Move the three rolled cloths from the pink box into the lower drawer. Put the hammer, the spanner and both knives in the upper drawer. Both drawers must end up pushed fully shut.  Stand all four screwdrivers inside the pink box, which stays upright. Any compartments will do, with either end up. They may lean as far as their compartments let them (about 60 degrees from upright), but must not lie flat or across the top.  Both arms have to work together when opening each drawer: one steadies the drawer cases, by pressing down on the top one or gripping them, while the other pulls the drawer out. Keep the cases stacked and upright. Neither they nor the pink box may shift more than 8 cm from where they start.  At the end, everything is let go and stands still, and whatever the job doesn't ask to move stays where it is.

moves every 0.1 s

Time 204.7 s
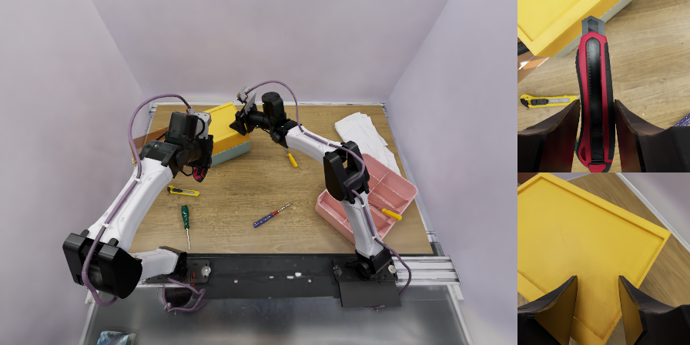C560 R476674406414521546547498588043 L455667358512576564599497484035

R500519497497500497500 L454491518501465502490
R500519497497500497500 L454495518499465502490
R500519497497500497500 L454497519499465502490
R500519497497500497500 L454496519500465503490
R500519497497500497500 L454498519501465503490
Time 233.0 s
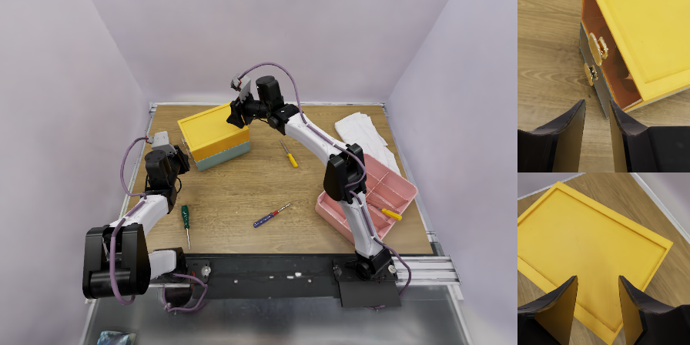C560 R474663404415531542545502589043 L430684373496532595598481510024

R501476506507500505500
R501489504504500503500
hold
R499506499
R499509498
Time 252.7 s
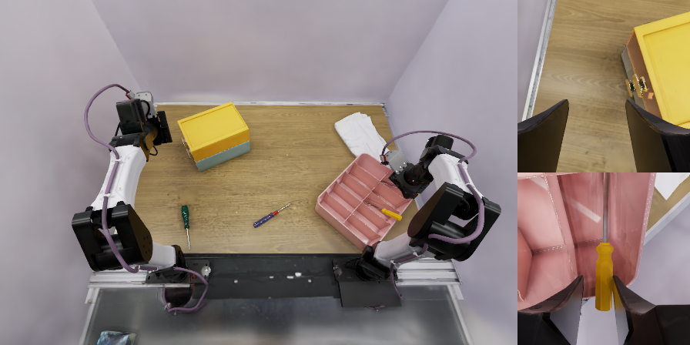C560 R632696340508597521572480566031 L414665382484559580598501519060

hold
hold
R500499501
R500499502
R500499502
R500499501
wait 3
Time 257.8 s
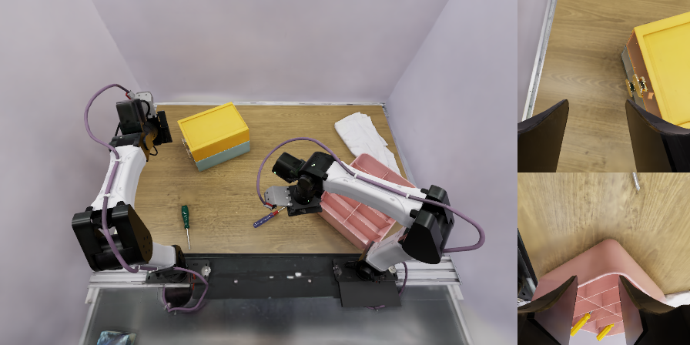C560 R540685323498600504483495598043 L414665382484559580598501519060

R460504502501492500500
R452506500500490500500
R461505500501492500500
R462507500500492500500
R460506500500491500500
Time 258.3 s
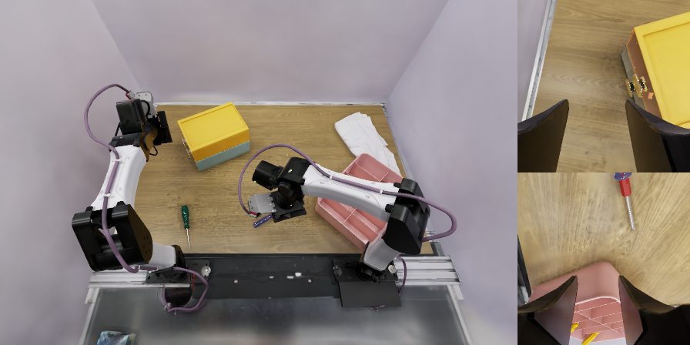C560 R527688321498600503471497596043 L414665382484559580598501519060

R451507500500489500500
R460508499500490500500
R466509499499490499500
R471508500499490500500
R469507501500490500500
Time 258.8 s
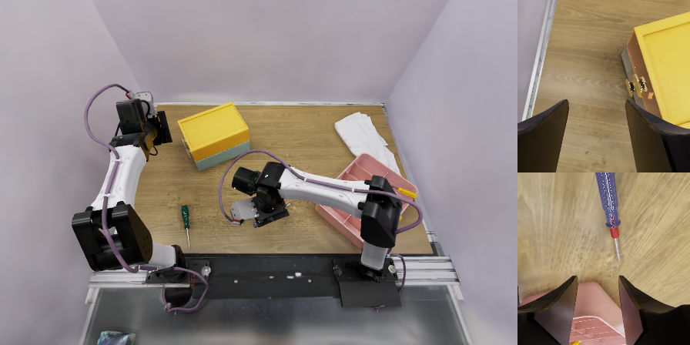C560 R514691320498600501460498592043 L414665382484559580598501519060

R472508499499490500500
R476508499500491499500
R480506501500493500500
R484506501500494500500
R486506502500495500500
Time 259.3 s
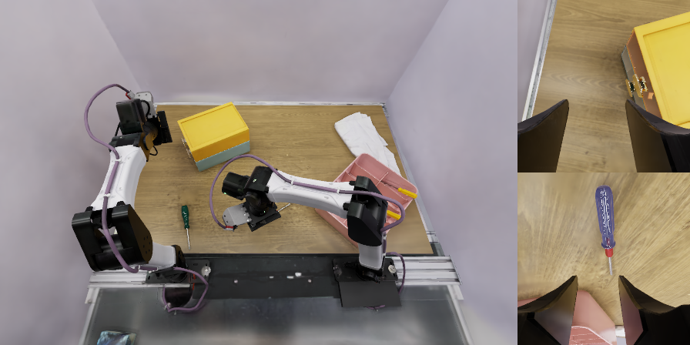C560 R508694319499600500453500588043 L414665382484559580598501519060

R486507502500495500500
R485508502500495500500
R485509502500495500500
R487506502501496500500
R489504502501497501500
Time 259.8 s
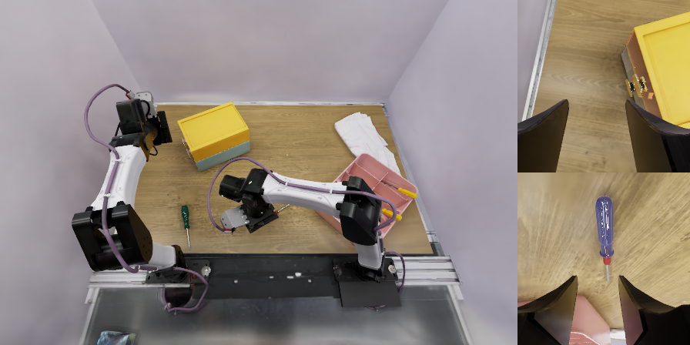C560 R506697318500600499449501586043 L414665382484559580598501519060

R490501503
R491501503
R492501503
R492501503
R492501502
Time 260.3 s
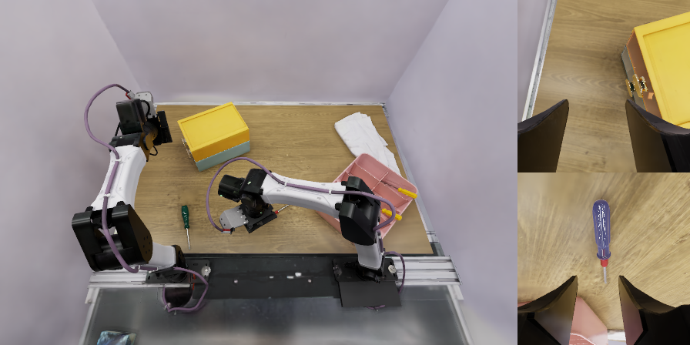C560 R505697319499600499448500586043 L414665382484559580598501519060

R495501502
R498501501
hold
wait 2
R496514503501499501500
R492528505502498503500
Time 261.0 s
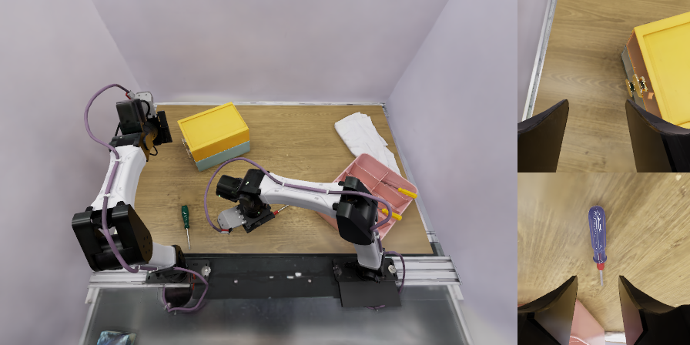C560 R502698319497600500447499585043 L414665382484559580598501519060

R493530505502498503500
R501536501
R505535499500500498500
R507532499
R506530499
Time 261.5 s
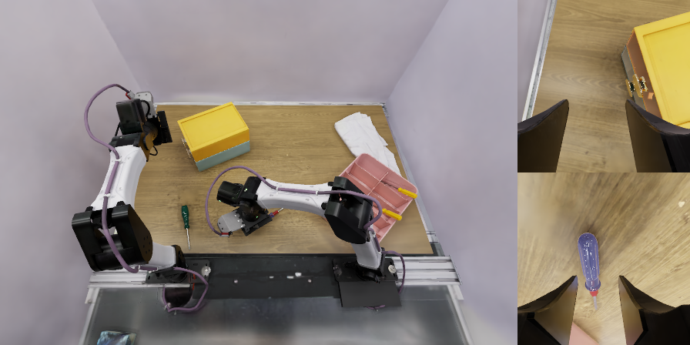C560 R501707320496600501446497584043 L414665382484559580598501519060

R509527498499500497500
R511525497499500496500
R511519497499500496500
R511514497499500497500
R510510498
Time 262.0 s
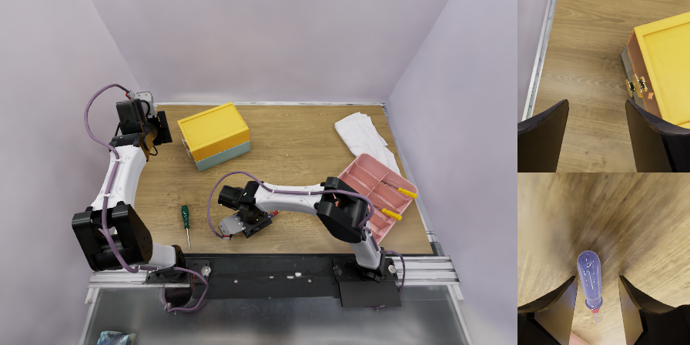C560 R501714320497600500446498584043 L414665382484559580598501519060

R510507498
R510506498
R510506497500501497500
R510506497499501497460
R510506497499501497460
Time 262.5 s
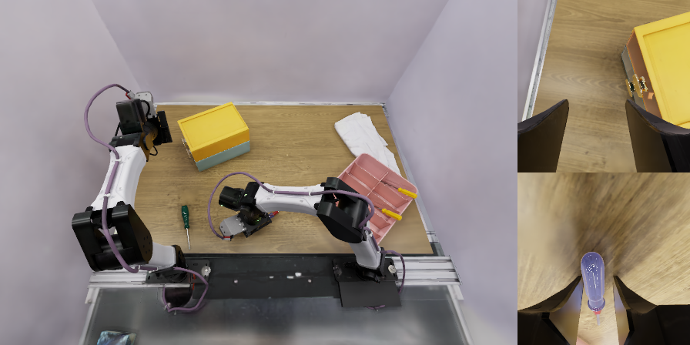C560 R502714319498600500445499584025 L414665382484559580598501519060

R508505499500501497469
R505506499499501499482
R505505499499501498482
R505505499499501498482
R505505499
R505505499
R510493497498501496490
R515480495497501494490
R515465495497501494490
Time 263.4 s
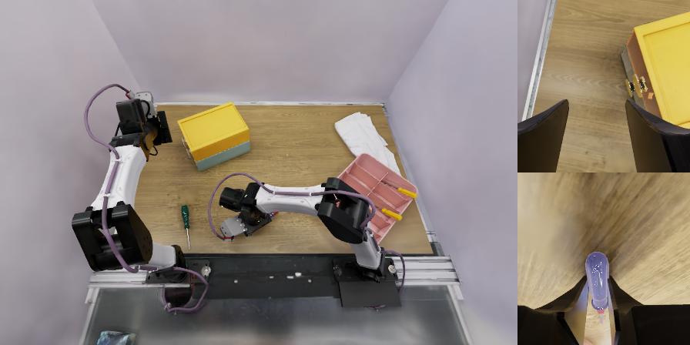C560 R504714318500600500445501584019 L414665382484559580598501519060

R513450496498501495490
R498443502500501502490
R487440506503501507490
R488451505503501507490
R493463503502501506490
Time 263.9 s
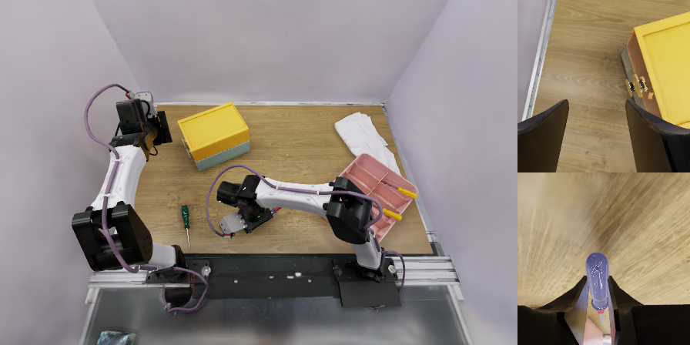C560 R504704318503600499445503584019 L414665382484559580598501519060

R497472502501501504490
R498476502501501504490
R496476502502501504490
R495476503502501505490
R495478503502501505490
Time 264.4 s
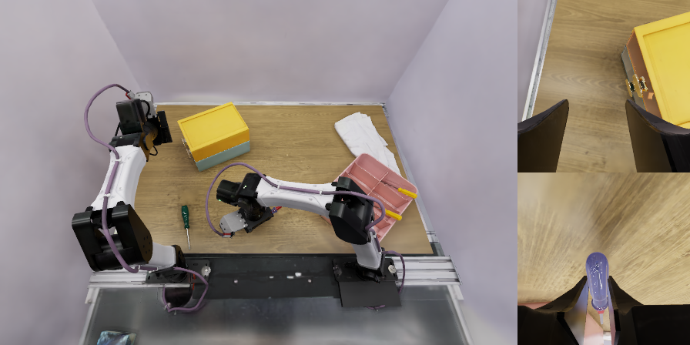C560 R505701318502600499445502584019 L414665382484559580598501519060

R495482502502501504490
R498491501
hold
R501505500
R501505500
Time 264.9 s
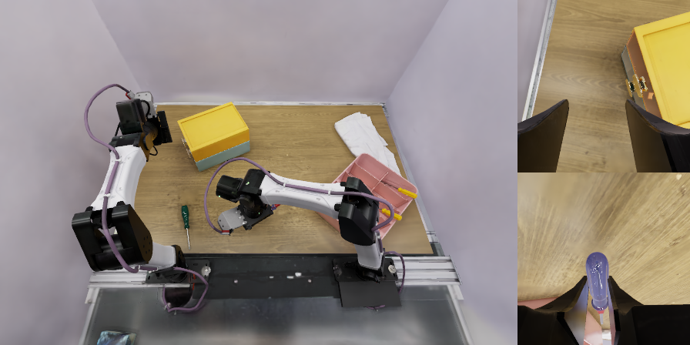C560 R503696319499600500446499584019 L414665382484559580598501519060

R500505500
R500505500
R500505500
R500505500
R500505500
R500505500
R500505500
R500504500
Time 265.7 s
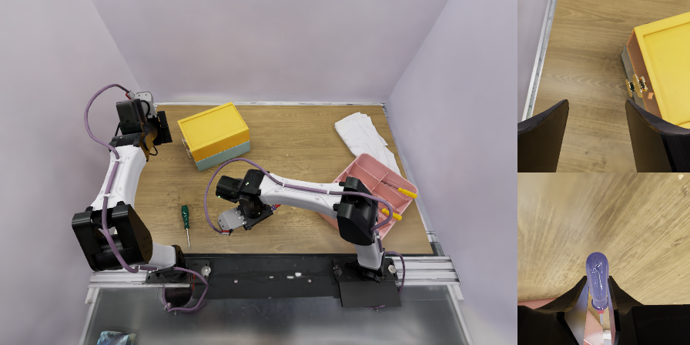C560 R504697319499600500446500584019 L414665382484559580598501519060

R500503500
hold
hold
hold
hold
